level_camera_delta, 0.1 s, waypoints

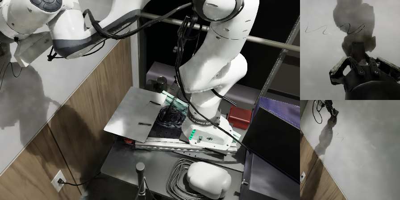R -491 439 635, -77 57 30, -37 -1 -93, 49. Camera 947, 0 74 67, 100 0 0

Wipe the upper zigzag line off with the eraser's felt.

R490504486502501500460
